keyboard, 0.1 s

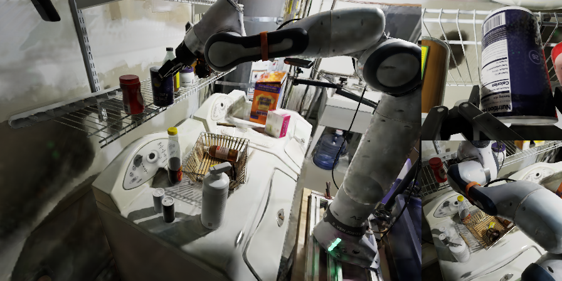R -162 213 779, -65 70 28, -39 0 -92, 82. Camera 628, 3 53 85, 100 -5 0

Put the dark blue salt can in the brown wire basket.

> w1 x41
